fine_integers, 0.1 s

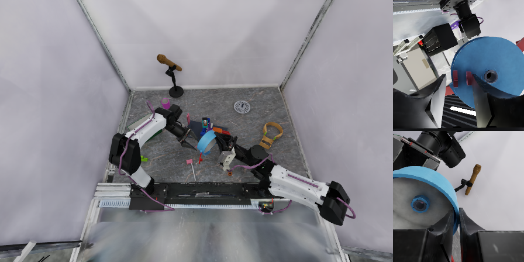R 193 -49 289, 46 87 17, 43 -38 82, 8. L 178 38 217, -35 -76 -55, 67 -61 42, 36. Camera -173 0 971, 50 5 -87, 1 -100 -5
19260,-4861,28872,-10133,-16993,-23377,830,17777,3771,21686,21706,6892,-8351,3557

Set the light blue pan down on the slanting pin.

19079,-4678,28589,-9975,-17058,-23297,0,18753,5496,23036,21880,6729,-7961,3579
